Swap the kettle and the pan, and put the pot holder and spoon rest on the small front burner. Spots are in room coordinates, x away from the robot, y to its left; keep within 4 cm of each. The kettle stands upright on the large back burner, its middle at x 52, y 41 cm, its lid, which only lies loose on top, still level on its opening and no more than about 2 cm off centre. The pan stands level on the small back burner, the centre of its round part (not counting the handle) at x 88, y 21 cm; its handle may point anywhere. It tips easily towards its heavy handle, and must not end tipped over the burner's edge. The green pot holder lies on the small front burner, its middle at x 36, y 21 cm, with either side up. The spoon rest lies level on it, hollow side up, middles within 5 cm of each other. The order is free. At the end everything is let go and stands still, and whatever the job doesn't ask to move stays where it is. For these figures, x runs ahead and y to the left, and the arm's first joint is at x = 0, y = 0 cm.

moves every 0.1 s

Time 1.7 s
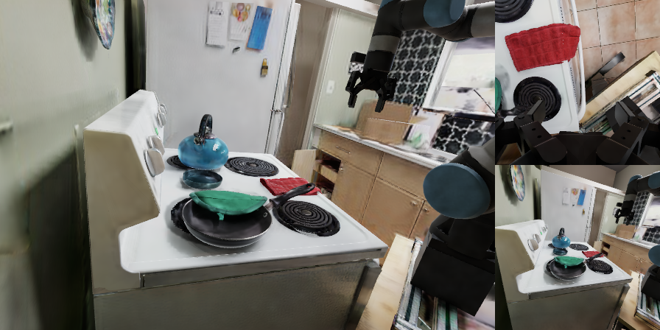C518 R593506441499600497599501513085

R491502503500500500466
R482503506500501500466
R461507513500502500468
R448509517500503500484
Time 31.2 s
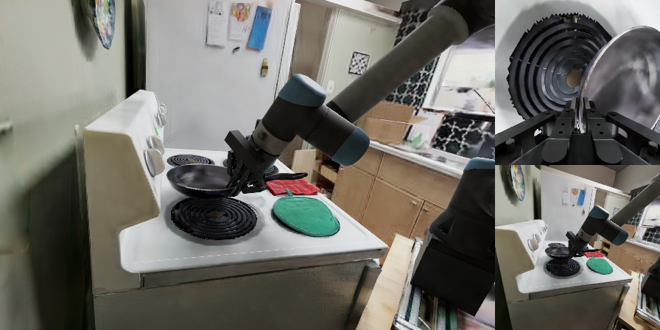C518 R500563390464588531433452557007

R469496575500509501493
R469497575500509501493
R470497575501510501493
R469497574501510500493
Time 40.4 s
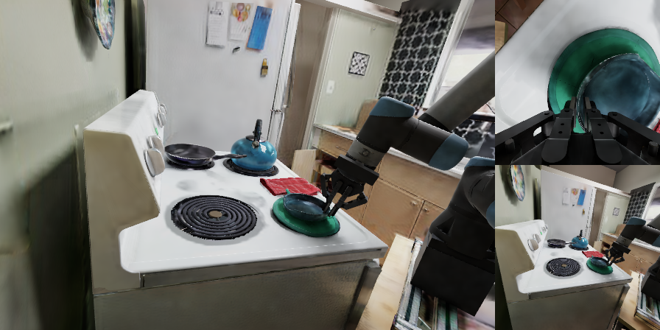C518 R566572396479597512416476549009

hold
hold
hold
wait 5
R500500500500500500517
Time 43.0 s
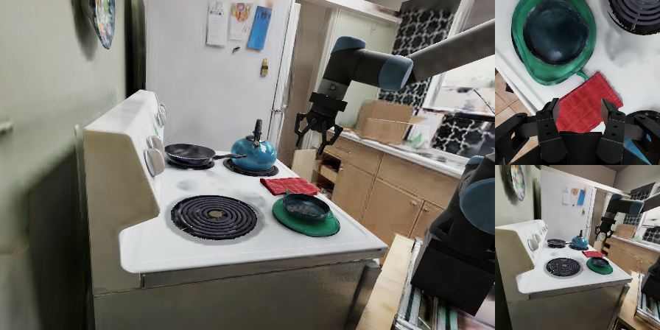C518 R552539432488599506405487529052

R470474565498489494500
R469474565498490494500
R469476566498490494500
R469478566498490494500
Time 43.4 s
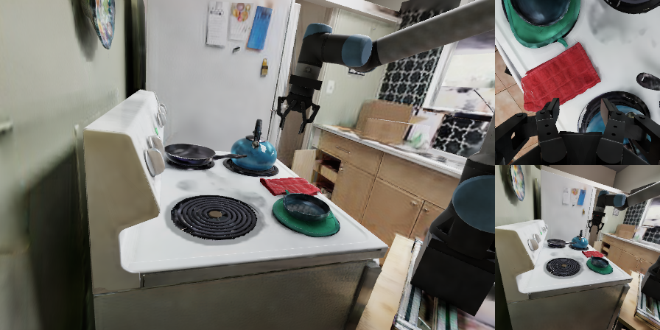C518 R543530452494600502402493518052

R469483568498491495500
R469487568499493496500
R469493570499495497500
R469497570500496497500
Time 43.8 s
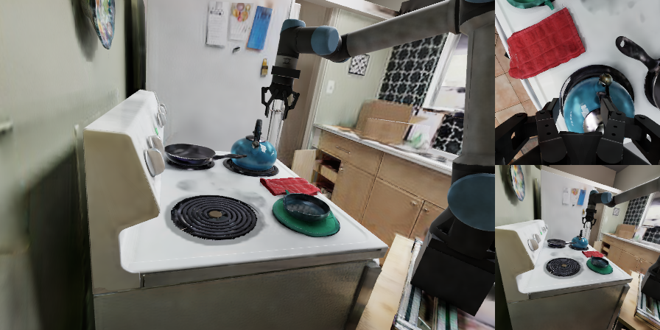C518 R530524480499600500400499508052

R470503567
R472506562
R480507545
R486506532
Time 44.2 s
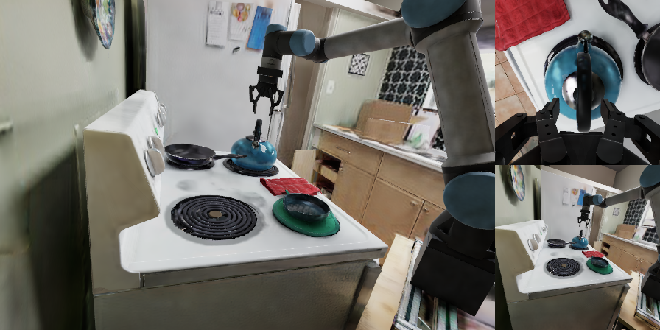C518 R521525499500600501400500506052

R494505514
R498503507
R501502501
R501502501
R501502501
R501502501
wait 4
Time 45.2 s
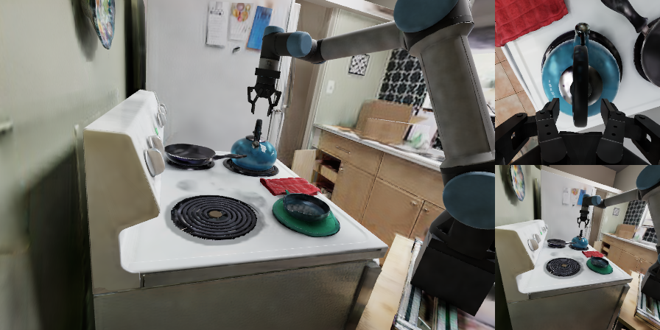C518 R520526502500600500400500506052

hold
R499505501
R499510502499499500500
R499518502
R500522501
R500520500
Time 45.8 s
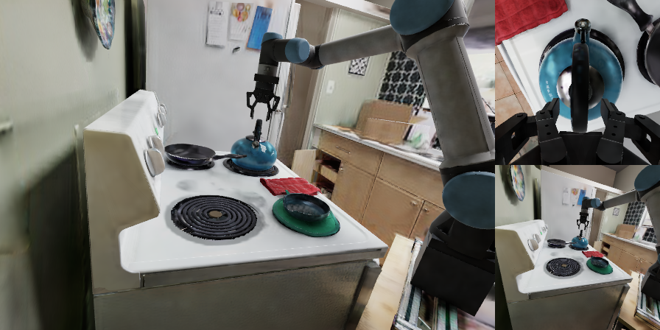C518 R519532503500600500400500506052

R500515500
R499508499500500500461
R500505499500500500461
R500502499500500500464
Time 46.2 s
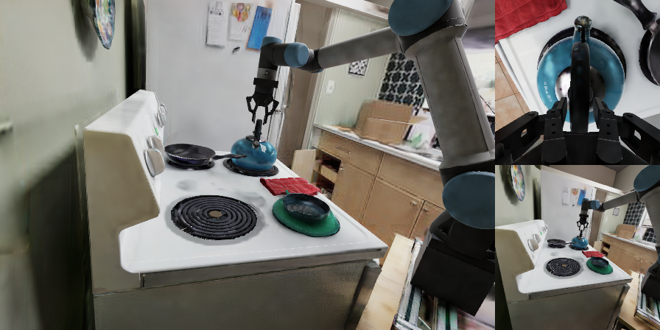C518 R519534503500600500400500506028

R500502499500500500479
R499501499500500500490
R499501499500500500490
R499496498500500500490
R499491496
R498475491
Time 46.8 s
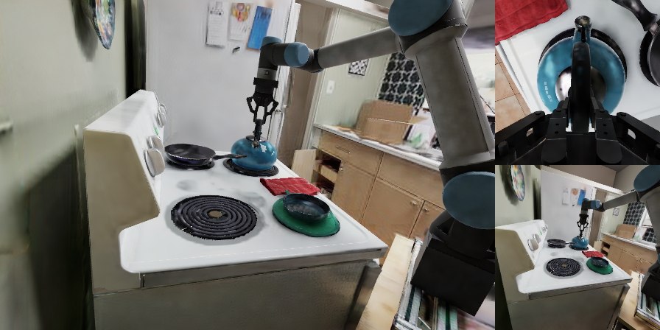C518 R520534502501600499400501506023

R496460488
R493442479
R491435471
R487439456
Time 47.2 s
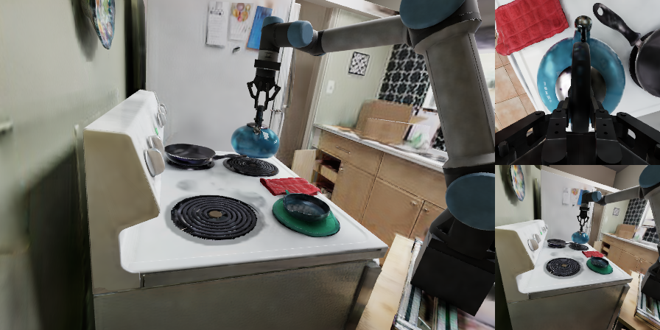C518 R518517494501600499400501506023

R485448446
R482466434
R482477428
R481488423
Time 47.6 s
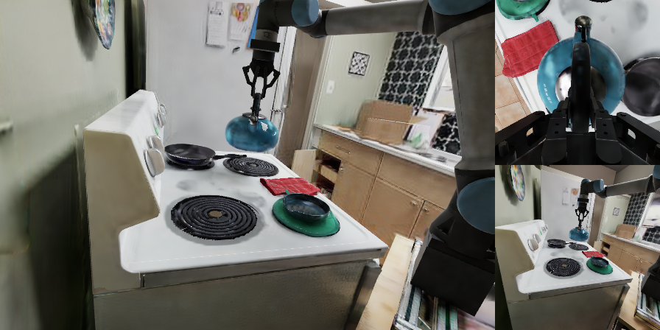C518 R512508475501600499400501506023

R481490423
R480492423
R481492423
R481492424
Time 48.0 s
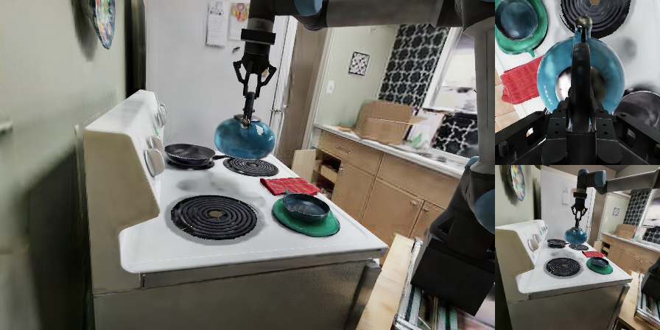C518 R505507444501600499400501506023

R481492424
R481494425
R482496425
R483506430
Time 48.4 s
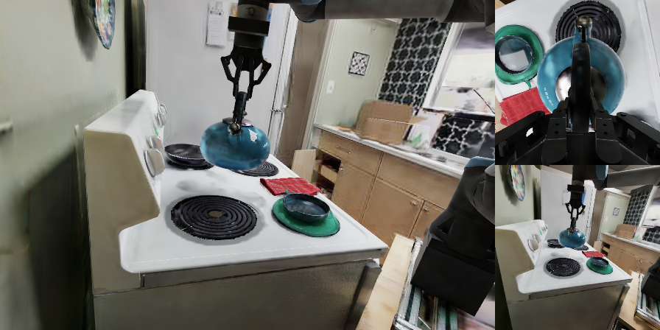C518 R498508418501600500400501506023

R484514433
R486529443
R487537450
R490542463
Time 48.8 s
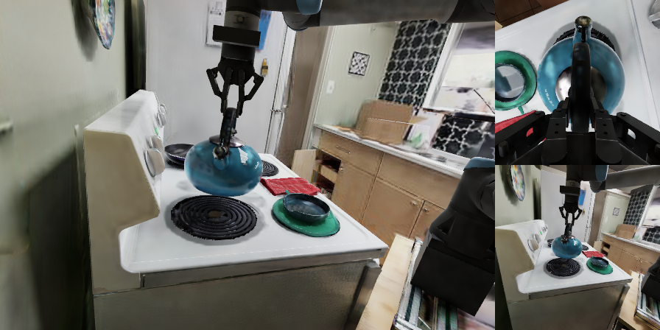C518 R493519398501600500400501506023

R492541471
R496532485
R498525493
R499515499
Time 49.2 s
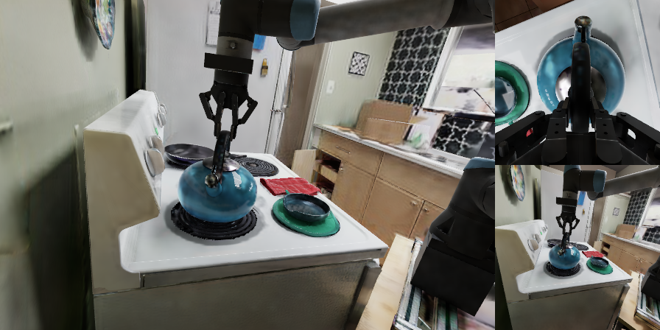C518 R492530393501600500400501506023

R499511499
R499507499
R500506499
R499503499
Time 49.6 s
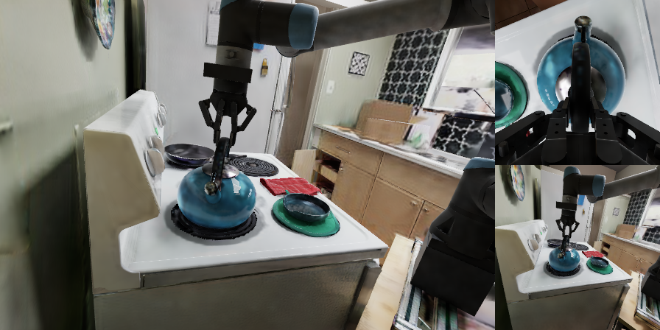C518 R492534393501600500400501506023

hold
hold
hold
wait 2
R500499499500500500524
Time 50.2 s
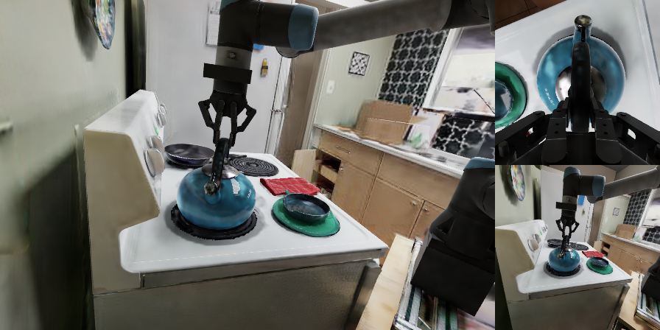C518 R492534393501600500400501506023

R500499499500500500524
R500499499500500500524
R500499500500500501513
hold
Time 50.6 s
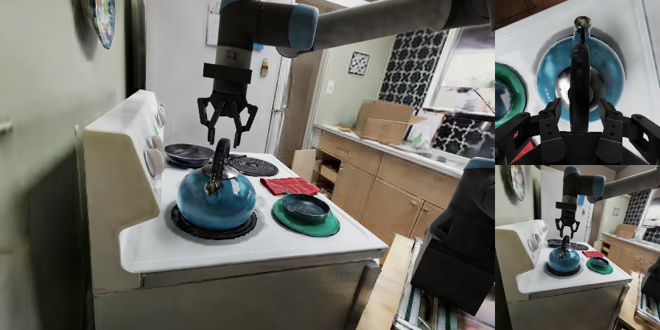C518 R492534392500600500400500506047

hold
hold
hold
R500491500
R500482500
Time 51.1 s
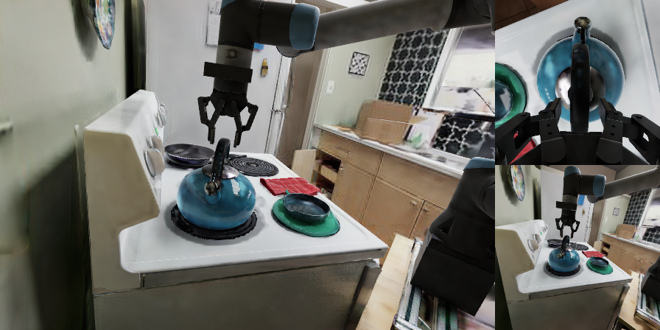C518 R492533392500600500400500506047

R508464500
R516452499
R534451497
R547458495
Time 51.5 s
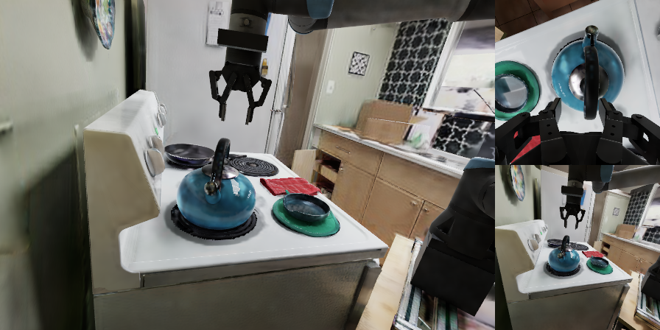C518 R499518391500600500400500506047

R544472496
R532480497
R514493499
R507498500
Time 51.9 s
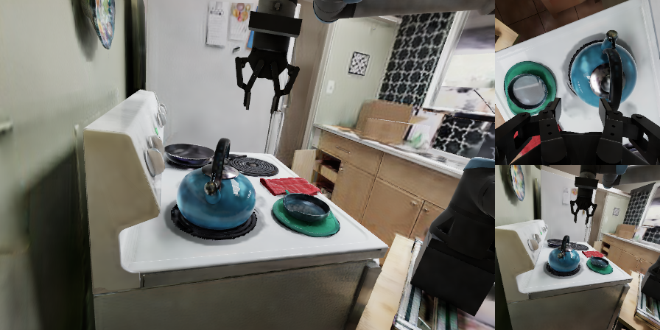C518 R509511390499600500400499506047

hold
hold
hold
hold
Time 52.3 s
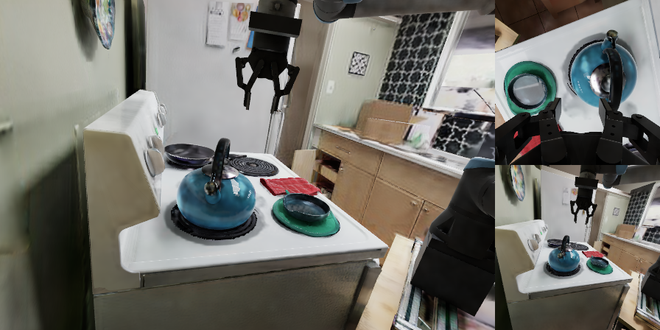C518 R510511390499600500400499506047

hold
hold
hold
hold
